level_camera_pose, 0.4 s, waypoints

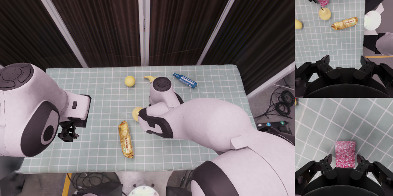R 56 873 288, 0 100 0, 51 0 -86, 70. L -246 596 152, 0 100 -2, -5 -2 -100, 85. Camera 901, 0 92 39, 100 0 0
R514718322500600500551500414070 L439649288500600498495498400085

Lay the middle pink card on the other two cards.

R514708322500600500551500414070 L438649288
